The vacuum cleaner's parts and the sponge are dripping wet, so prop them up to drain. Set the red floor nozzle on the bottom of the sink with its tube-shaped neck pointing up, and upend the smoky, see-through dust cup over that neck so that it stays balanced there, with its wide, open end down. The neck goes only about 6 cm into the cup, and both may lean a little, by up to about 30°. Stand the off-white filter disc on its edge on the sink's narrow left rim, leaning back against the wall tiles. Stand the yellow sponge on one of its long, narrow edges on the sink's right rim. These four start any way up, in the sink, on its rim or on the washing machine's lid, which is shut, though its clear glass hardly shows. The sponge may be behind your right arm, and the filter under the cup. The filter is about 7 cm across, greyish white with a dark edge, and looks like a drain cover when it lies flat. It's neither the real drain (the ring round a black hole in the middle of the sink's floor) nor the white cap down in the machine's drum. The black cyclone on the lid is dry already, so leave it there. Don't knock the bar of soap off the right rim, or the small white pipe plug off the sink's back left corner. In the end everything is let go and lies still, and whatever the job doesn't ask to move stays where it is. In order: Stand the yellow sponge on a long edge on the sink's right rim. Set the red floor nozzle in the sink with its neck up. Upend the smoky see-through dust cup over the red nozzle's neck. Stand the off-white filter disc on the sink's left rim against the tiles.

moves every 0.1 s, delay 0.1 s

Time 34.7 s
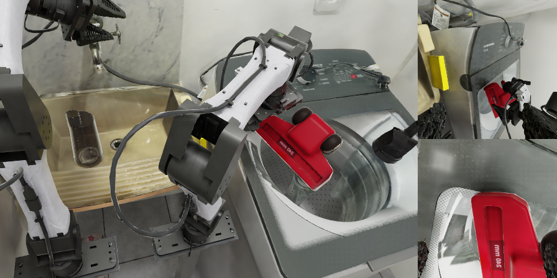C550 R553628378522593529581466548093 L462588398578546541551414500063

R515499508501498497500
R515500508501498497500
R514500508502499497500
R511498508502498497500
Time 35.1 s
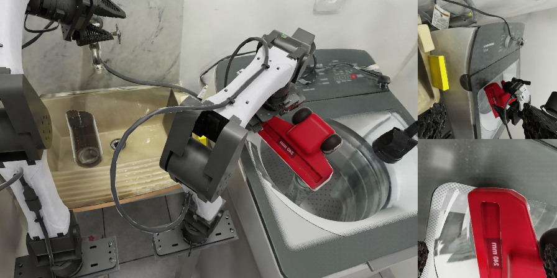C550 R555628378522593528580466549093 L462588398578546541551414500063

R510498507502498497500
R509498507502498498500
R509498507502499498500
R508498507
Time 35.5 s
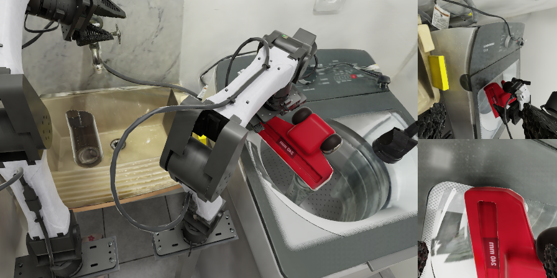C550 R556628378523593528580465549093 L462588398578546541551414500063

R506498507
R505498505
R503497503
R501497502
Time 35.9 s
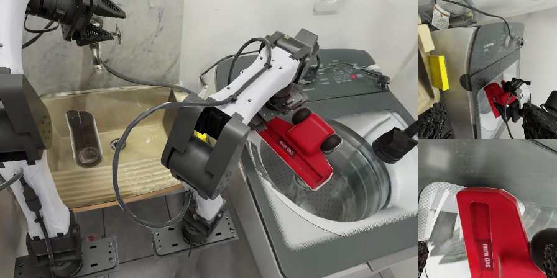C550 R558629379524593529579464550093 L462588398578546541551414500063

R500497502
R499497502
R499498502
hold
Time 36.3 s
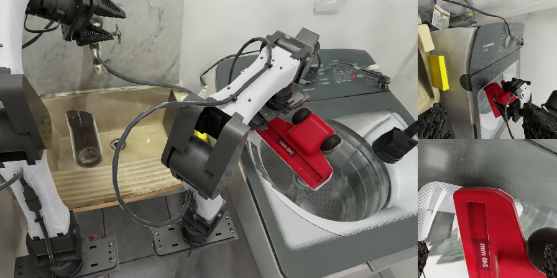C550 R558628379524592529579463549093 L462588398578546542551414500063

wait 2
R500502501
R501505502
R501507502500499500500
R501510502501499499500
R500513501
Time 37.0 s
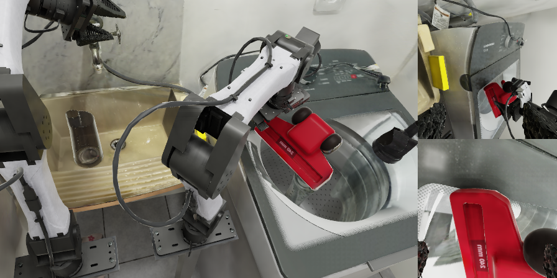C550 R559628380525592531579462549093 L462588398578546542551414500063

R499515500500498499500
R498514499
R499513499502498498500
R499511499502498498500
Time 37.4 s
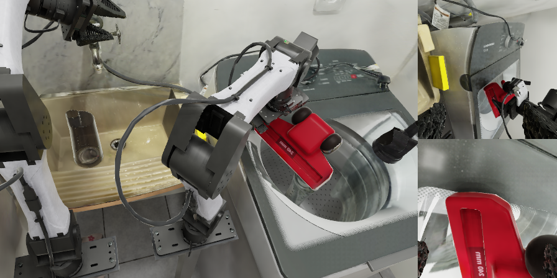C550 R559631381525592531578462549093 L462588398578546542551414500063

R498510499503498498500
R498509500503498498500
R498510499502498498500
R499510499502498498500
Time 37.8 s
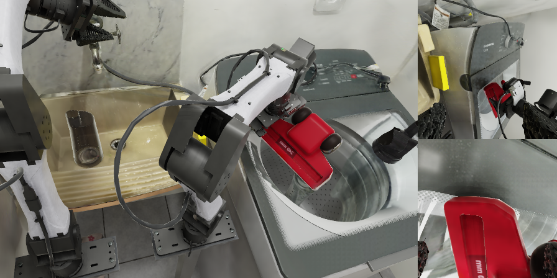C550 R559634382526591533577460550093 L462588398578546542551414500063

R500510500
R499509499
R499509500
R499510500
